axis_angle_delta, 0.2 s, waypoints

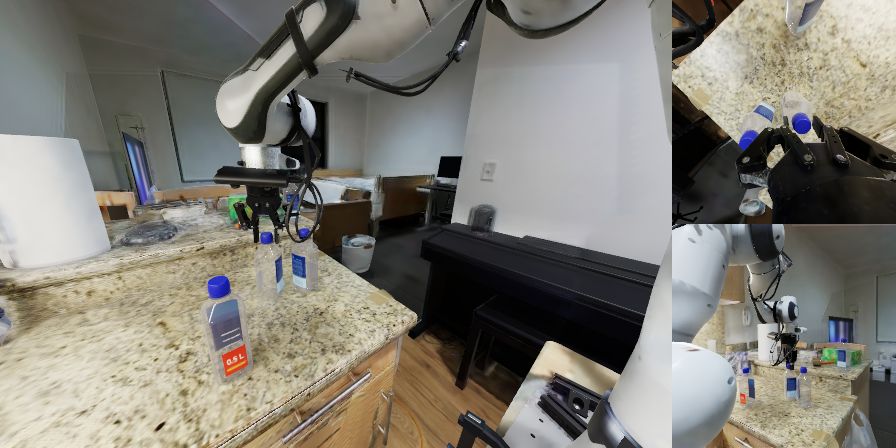R 611 206 167, 0 0 -100, 57 82 0, 47. Camera 98 362 363, 77 -56 -29, -58 -81 2

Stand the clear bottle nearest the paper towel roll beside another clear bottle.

position: 0.0 0.0 0.0; rotation: 0.78 0.26 -0.57 0.2; gripper: 0.7
